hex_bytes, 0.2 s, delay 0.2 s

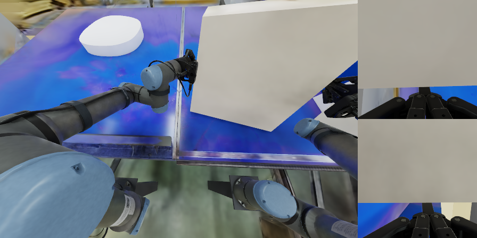R 596 354 363, -9 18 98, -7 -98 17, 0. L 74 373 529, 59 32 74, -9 94 -34, 0. Camera 749, -2 88 47, 100 3 0

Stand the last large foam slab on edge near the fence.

7897E97AD8387E8826FFE8787E58697F9824810FFB
